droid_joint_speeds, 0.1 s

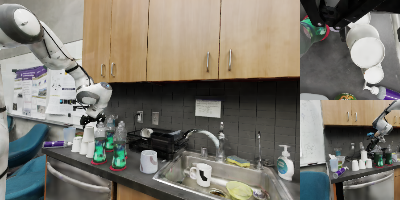R joints -21 -7 29 -134 59 137 81, 542 180 309, 26 59 -77, -91 40 0, 82. Camera -163 -563 499, 91 41 0, 41 -91 4

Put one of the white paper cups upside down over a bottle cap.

[0.07, 0.22, 0.07, 0.06, 0.04, 0.22, -0.04, 0.07]
